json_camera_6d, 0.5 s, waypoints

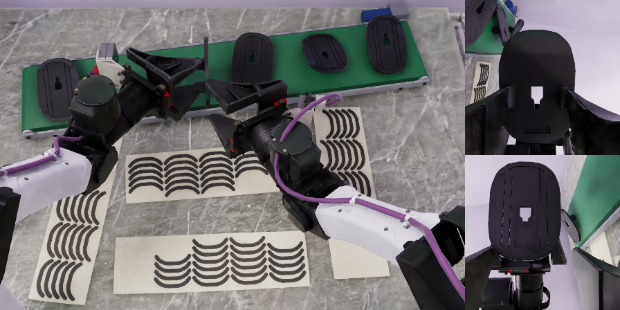R -25 -89 776, -46 -74 48, 1 54 84, 85. L -66 -136 793, 62 -65 43, 4 -53 -85, 64. Camera 863, 2 -39 -92
{"right": {"position": [-0.025, -0.089, 0.776], "rotation": [0.886, -0.395, 0.243, 0.008, 0.538, 0.843], "gripper": 0.085}, "left": {"position": [-0.066, -0.136, 0.793], "rotation": [-0.780, -0.544, 0.310, 0.036, -0.533, -0.845], "gripper": 0.064}}

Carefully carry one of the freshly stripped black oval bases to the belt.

{"right": {"position": [-0.030, -0.082, 0.759], "rotation": [0.862, -0.432, 0.264, 0.009, 0.533, 0.846], "gripper": 0.086}, "left": {"position": [-0.063, -0.132, 0.792], "rotation": [-0.774, -0.553, 0.308, 0.040, -0.529, -0.847], "gripper": 0.050}}
